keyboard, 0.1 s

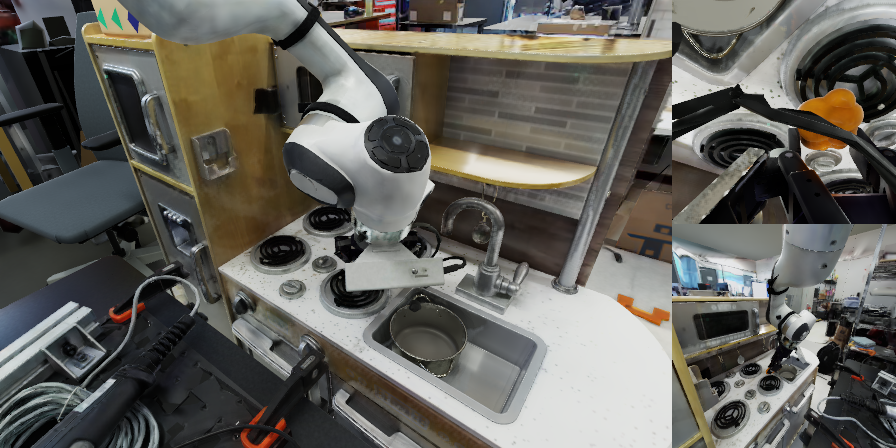R 47 436 550, -2 86 51, -100 1 -6, 38. Camera 509, -3 54 84, 100 5 0

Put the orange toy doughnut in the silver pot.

> d16 f2 s20 k2 x38
